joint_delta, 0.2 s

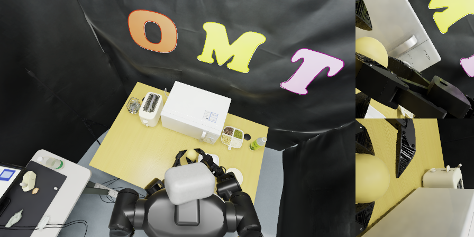R joints 29 -20 10 -132 5 30 33, 338 -60 141, 58 64 -50, 74 -67 0, 70. L joints 21 15 -33 -99 -33 -15 6, 334 -74 147, 77 -64 -6, -58 -64 -50, 92. Camera 56 43 1343, 41 -1 -91, 2 -100 2

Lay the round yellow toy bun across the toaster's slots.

R500500500500500500500459 L492495497506501504498496
